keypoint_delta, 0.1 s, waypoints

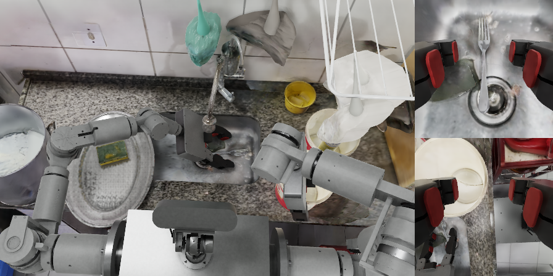R 289 1125 344, 28 96 0, -13 4 -99, 106. L 82 1431 631, 63 78 7, 2 7 -100, 106. Camera 1334, 0 90 43, 100 0 0

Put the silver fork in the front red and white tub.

R500500500500501499500500499 L500503500499498505501499496
